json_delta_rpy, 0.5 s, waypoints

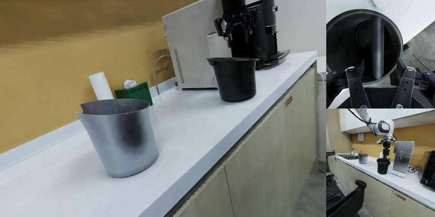R 541 -238 195, 0 0 -100, -65 -76 0, 56. Camera 180 446 257, 75 -59 -30, -66 -71 -25

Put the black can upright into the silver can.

{"arm": {"position": {"x": 1.9, "y": 3.3, "z": -84.5}, "rotation": {"roll": 0.0, "pitch": -0.1, "yaw": 0.0}, "grip": 0.66}}
